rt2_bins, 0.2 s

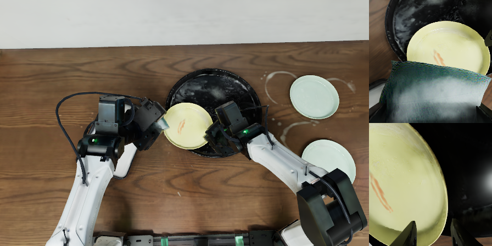R 327 -42 66, 24 39 -89, -67 -60 -44, 29. L 341 132 192, 46 -50 -73, -77 -64 -4, 58. Camera 70 56 909, 35 -2 -94, -4 -100 1

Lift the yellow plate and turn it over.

0 133 133 117 128 129 128 179 128 128 128 128 128 128 206
